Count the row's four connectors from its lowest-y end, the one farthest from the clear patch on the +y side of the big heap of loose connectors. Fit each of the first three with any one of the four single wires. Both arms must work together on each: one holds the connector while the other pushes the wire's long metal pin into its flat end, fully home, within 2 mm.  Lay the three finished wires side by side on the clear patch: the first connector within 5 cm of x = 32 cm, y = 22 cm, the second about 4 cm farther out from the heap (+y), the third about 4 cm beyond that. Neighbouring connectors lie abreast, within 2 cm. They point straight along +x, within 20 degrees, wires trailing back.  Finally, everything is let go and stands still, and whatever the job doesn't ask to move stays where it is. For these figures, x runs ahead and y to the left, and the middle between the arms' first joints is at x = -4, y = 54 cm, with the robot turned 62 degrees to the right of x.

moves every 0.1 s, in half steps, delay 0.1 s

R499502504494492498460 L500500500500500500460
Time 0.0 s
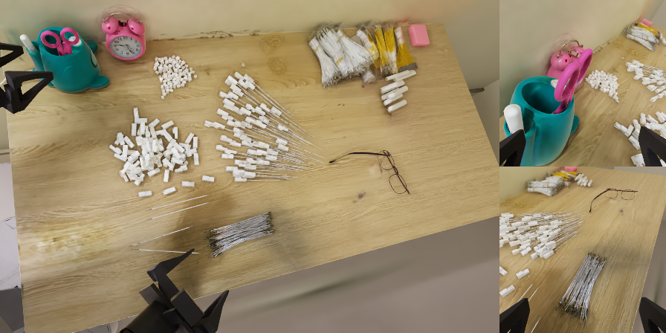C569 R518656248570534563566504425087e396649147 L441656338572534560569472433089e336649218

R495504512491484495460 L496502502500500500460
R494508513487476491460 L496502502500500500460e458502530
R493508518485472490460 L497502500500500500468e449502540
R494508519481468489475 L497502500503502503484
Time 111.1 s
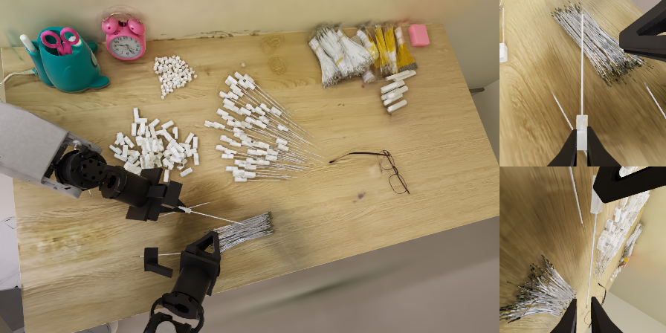C569 R524680266539550577497417555011e500610123 L509685279580557480476501403008e362637321

L504478493495504488493e483512486
L501474490495506485493e479514482
L500470494495506485493e476516479
L497464497494506482493e474516478
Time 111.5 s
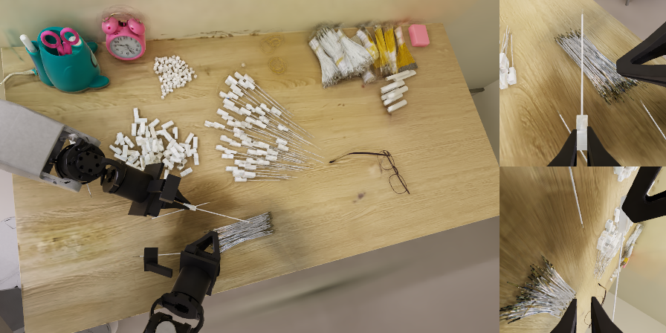C569 R524680266539550577497417555011e500610123 L510678279585548476472501404008e359639318

L496460499496506480493e471516475
L490462499497508479493e468518472
L485464502498510477493e464518469
L479466506500510479493e461518469
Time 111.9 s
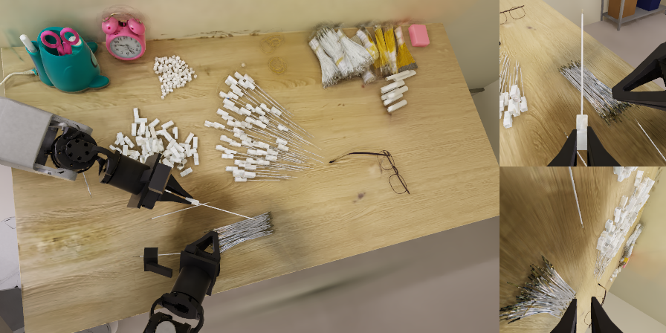C569 R524680266539550577497417555011e500610123 L510670281589535471468504405008e355642314

L472466508503510479493e459516467
L465468510506512478493e456516465
L460474513507512480493e455516463
L453482515510512482493e453514462
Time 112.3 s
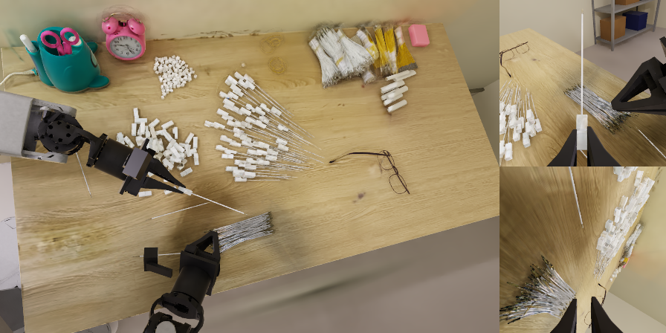C569 R524680266539550577497417555011e500610123 L506661285591521465461514409008e347645308

L447488512514512483493e452512461
L442494515516514485493e451510462
L436504516518514489493e451508462
L432512518521514491493e451506462
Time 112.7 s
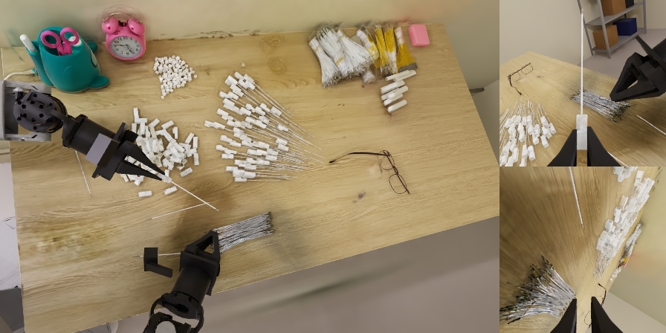C569 R524680266539550577497417555011e500610123 L496657289590515458456530416008e338647302

L427518516522514493493e449504461
L423526518524514497493e448502463
L419532517524514500493e449500464
L418536519524514503493e451498465
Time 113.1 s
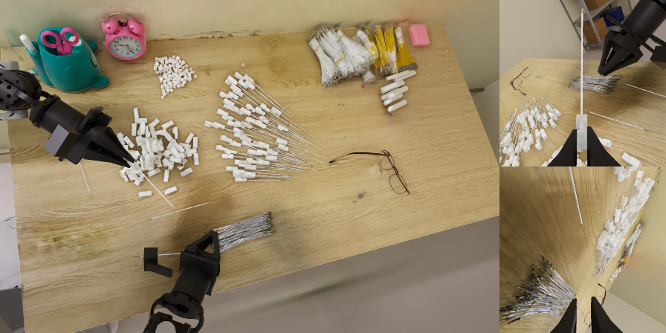C569 R524680266539550577497417555011e500610123 L480661296585520451448548429008e328647294

L416542520527514505493e452496466
L415544522526512507493e454494468
L416544520523512510493e455494469
L416546517524512513493e458492472
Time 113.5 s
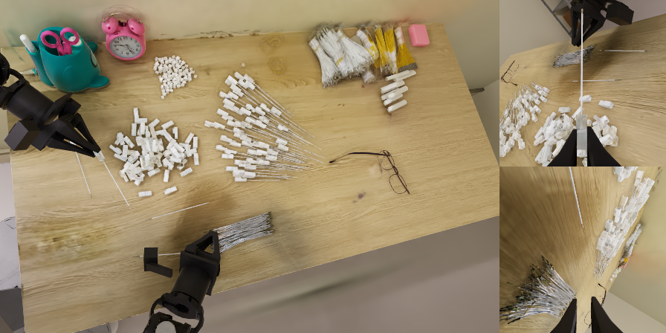C569 R524680266539550577497417555011e500610123 L463669302579534449440558445008e320646289

L419544520522512511493e461492474
L425538519519512511493e466492475
L430538519518510513493e469492478
L439530516516508512493e472492481
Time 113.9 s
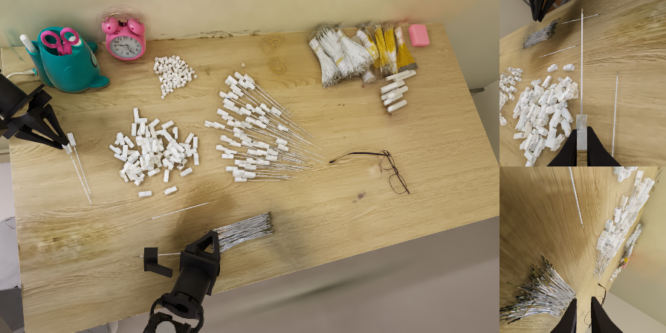C569 R524680266539550577497417555011e500610123 L448677307571549449431560460008e313645284

L444526512513506509493e475492483
L454522510510506506493e479494484
L465516507508504507493e485496490
L480508501505502504493e492498493
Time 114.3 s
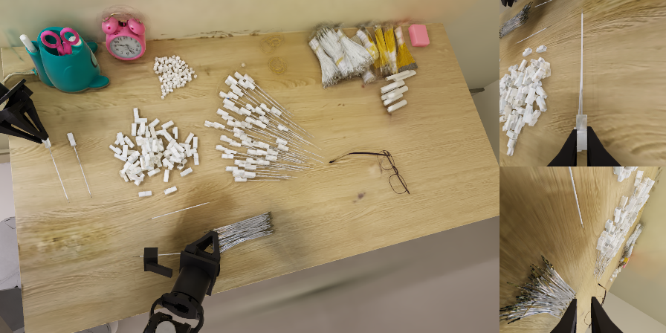C569 R524680266539550577497417555011e500610123 L439681310567557451426559468008e310644282

L491502498e495498496
L497502497
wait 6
R496500499493498505500 L502516504
R490500496486498507500 L504532511
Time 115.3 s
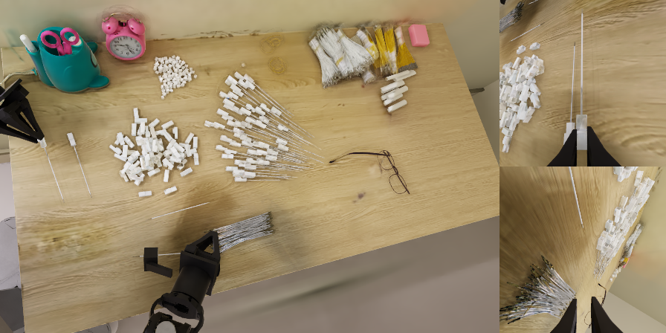C569 R523680265539551577498417556011e501610124 L438682310566557451426559469008e309644281

R484498494475496510500 L507536514
R484494494470496511500 L508530512
R484488494468494512500 L508518509
R481490494468494512500 L506514505
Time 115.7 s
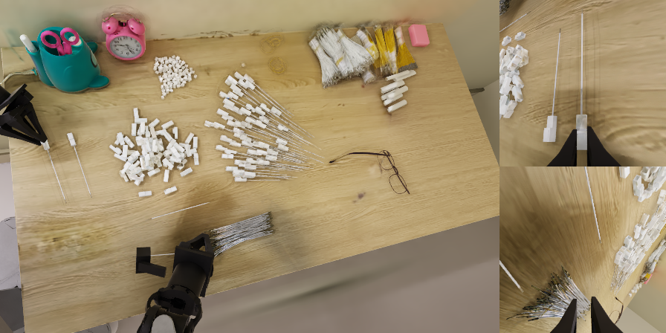C569 R518681264530570564504432573011e503608126 L438689312565558451425559469008e311645281

R478494494465494512500 L504508501
R477494496465494512500 L504502501e495494515
R475492502467494514500 L505498504500500500515e494492519
R473492503468494515500 L500498506500500500515
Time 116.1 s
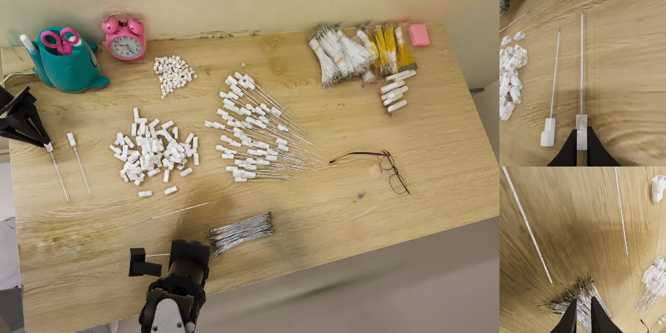C569 R513682260520588543507454589011e507607131 L439691310565557450425559469009e311645281

R476492500467494514500 L501496511500498500512
R477494499468494512500 L500498506
R477496502468496512500 L502484501
R477498499467496514500 L502470501
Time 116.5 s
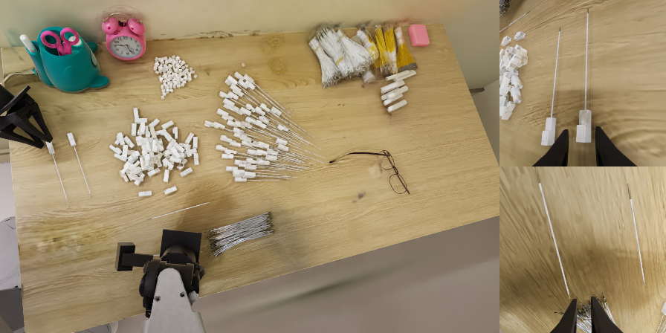C569 R508681259510597524507475597011e510609139 L439690311566557451425559468021e311644282

R479500503470494513500 L501456496e483486520
R483502504475496510500 L502446491e481484518
R492502503486498504500e499514528 L498466493
R495508503493498502500 L499472489
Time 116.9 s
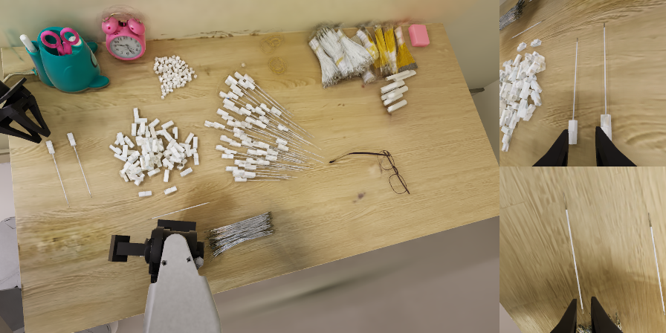C569 R503682258501600504505496600011e512612149 L440680311566557451426560469021e309642285

R493518496495500503500 L499472486
R498518496 L499472486
R498518496 L501482493
R496520499 L498496499
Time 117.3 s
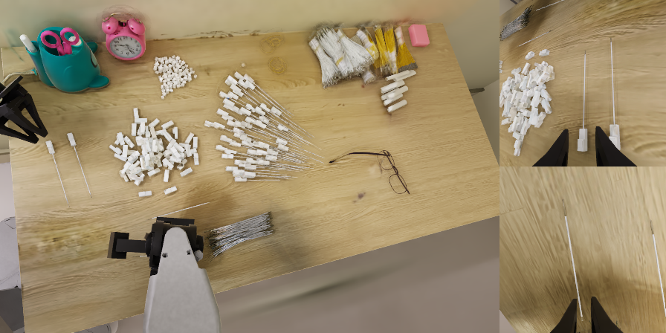C569 R502684258500600502506498600011e511613150 L440676309566557451426559468021e308642286

R497520497
R498518499
R500518500
R500518500 L497502497
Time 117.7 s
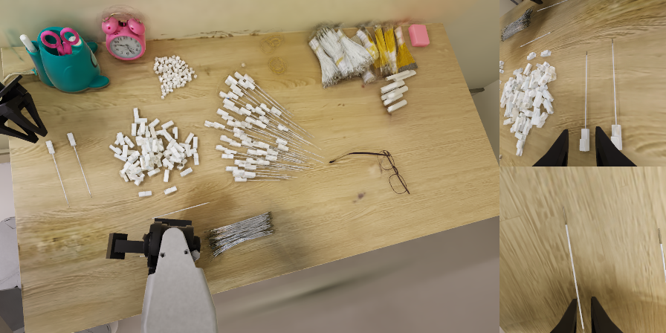C569 R502687258500600501506499600011e510615151 L440676309566557451426559468021e308642286

R498516499
R500510497
hold
hold
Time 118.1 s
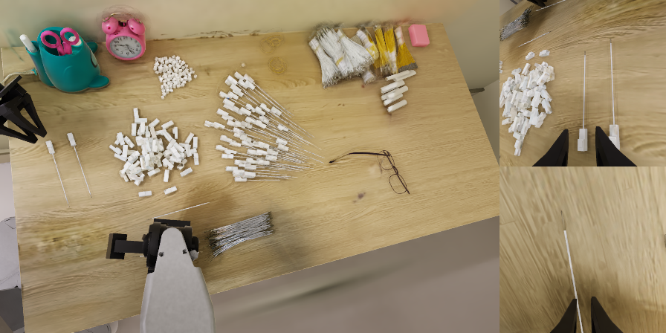C569 R501689258500600501506499600011e510615151 L440676309566557451426559468021e308642286

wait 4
R500504497497494500507
R498508493497488500507
R498506493500492500505
R502504494501492498500
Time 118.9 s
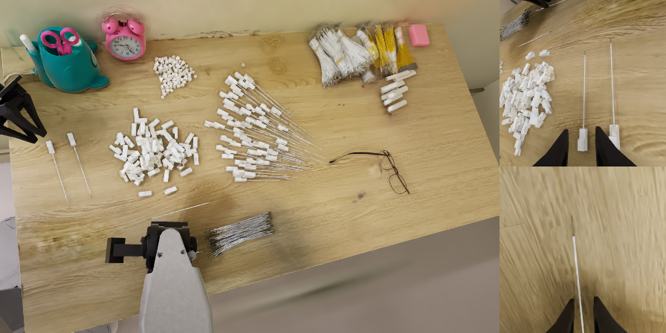C569 R500691257499600500500500600016e510615151 L440676309566557451426559468021e308642286

R502506491500490500500
R502506489500492500500
R502508491
R505510494498498499500
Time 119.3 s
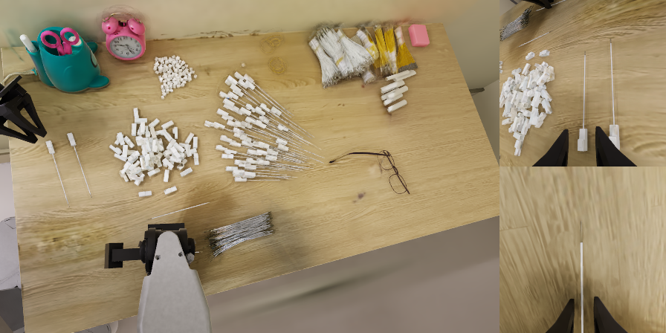C569 R500692256500600501495499600016e510615150 L440676309566557451426559468021e308642286

R503510497
R503512497
R503516497
R500500500
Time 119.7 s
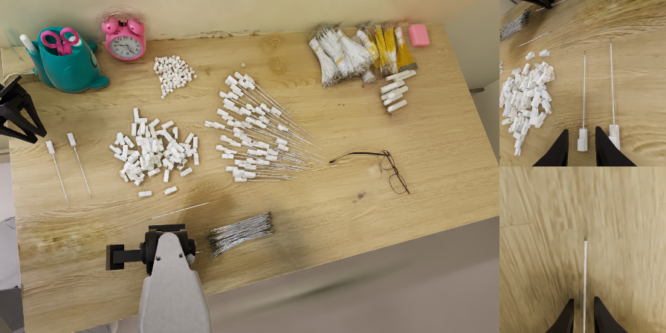C569 R500693256500600500494500600016e510615150 L440676309566557451426559468021e308642286

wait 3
R500506500
R498512499
R500510500500500500495
R500510500502500501495
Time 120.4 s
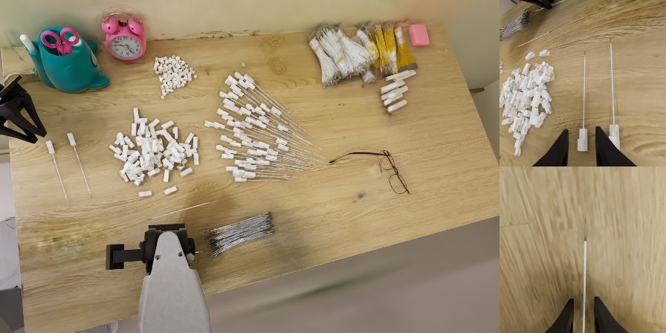C569 R500693256500600500493500600016e510615150 L440676309566557451426559468021e308642286

R498510499502500501495
R499510502502500501495
R500510500502500501495
R500510503503500500495
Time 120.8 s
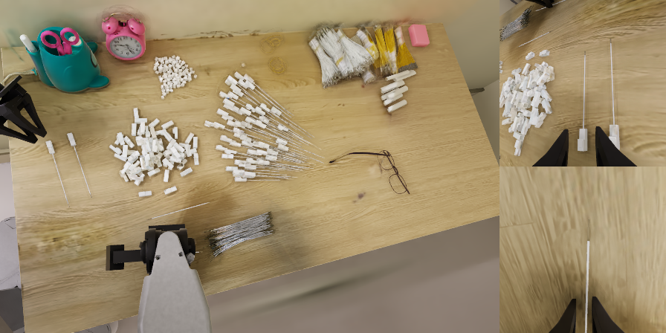C569 R501693255500600499493501600011e510615150 L440676309566557451426559468021e308642286

R499510504503500500495
R500510506
R499510507
R499510507
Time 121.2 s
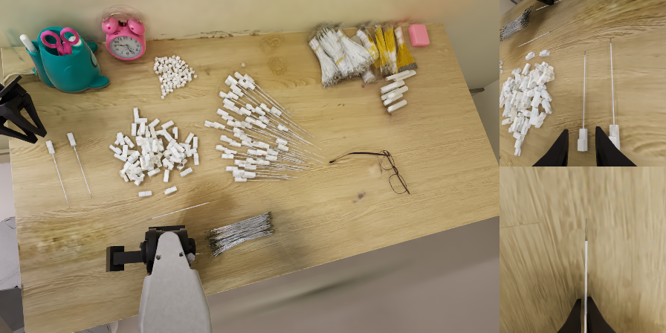C569 R501693255500600498493502600005e510615150 L440676309566557451426559468021e308642286

R498510509
R499510510
R501510508506500500495
R499510510506500500495
R498510511507500501500
R498508511507500501500
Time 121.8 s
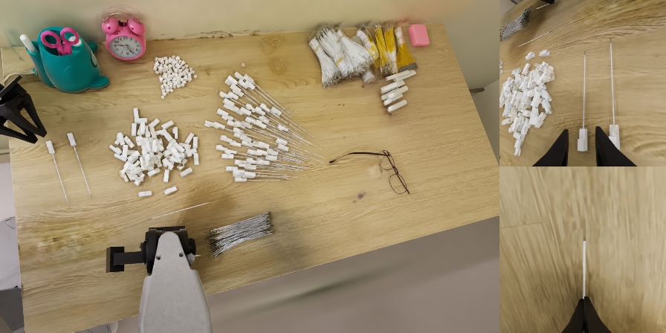C569 R501693254500600497493503600000e510615150 L440676309566557451426559468021e308642286

R498508511507502501500
R501496511506502500509
R504484511506500500500
R505474512506506500500
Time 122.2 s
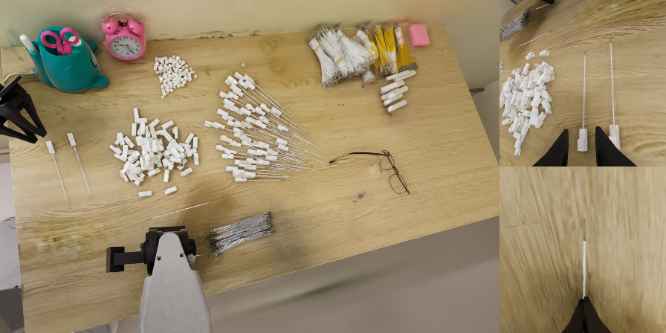C569 R501693255500600499493501600000e510615150 L440676309566557451426559468021e308642286

R510468506503510500500
R512468508503514500500
R517470504501518498500
R510482501500510500500
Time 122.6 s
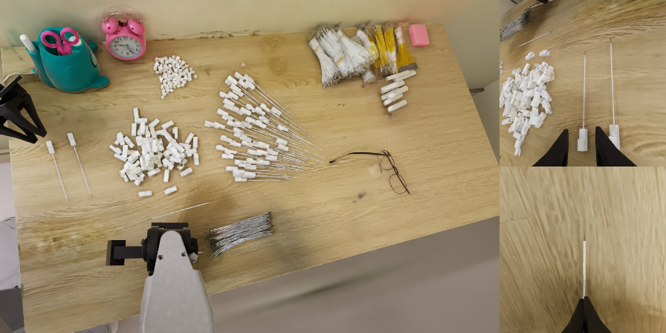C569 R502688257500600501503499600000e510615150 L440676309566557451426559468021e308642286

R503492500
R501496498
R501496498
R501496498
R501496498
R501496498
hold
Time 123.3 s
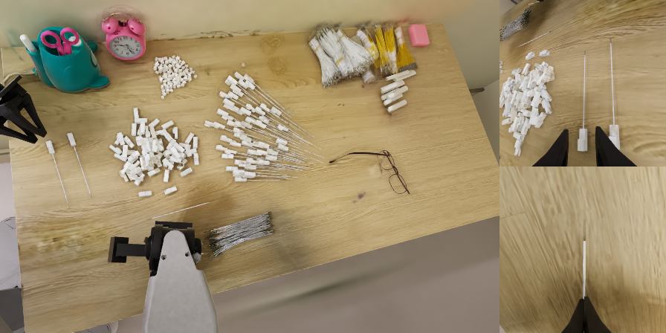C569 R502688257500600500504500600000e510614150 L440676309566557451426559468021e308642286

hold
hold
R504496517
R507492535
R513490561501502498500
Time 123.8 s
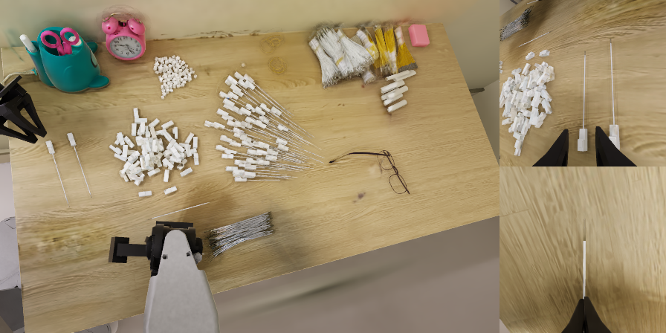C569 R503687258500600500504500600000e511615153 L440676309566557451426559468021e308642286

R514490578
R512492566
R516494564502502501500
R520500562500504500500
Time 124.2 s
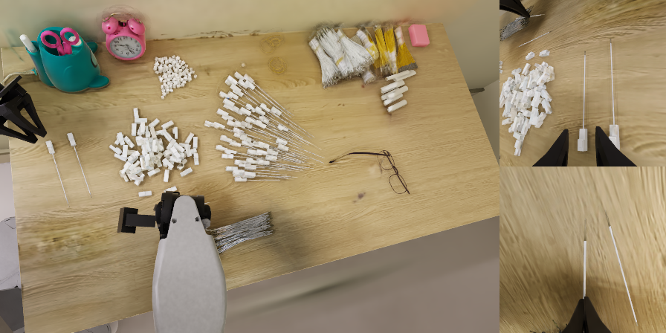C569 R506685271500600501505499600000e511617163 L440676309566557451426559468021e308642286

R524502561
R515500558500504500500e507496556
R512502547e506494548
R514500539
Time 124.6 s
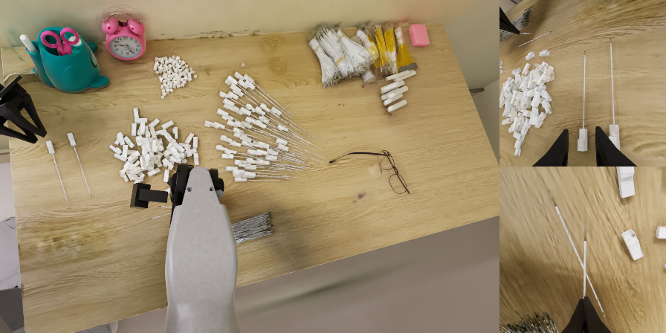C569 R511685281500600499508501600000e512617173 L440676309566557451426559468021e308642286

R509506529
R506512521
R503512518
R499508513
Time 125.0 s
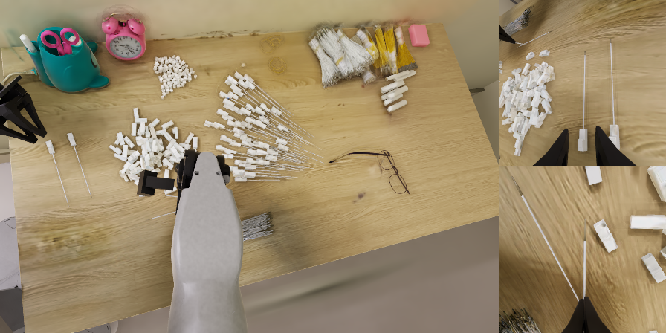C569 R512686285500600500509500600000e512617177 L440676309566557451426559468021e308642286

R499510510
R501512511e504494511
R502514513e505494512
R504510514
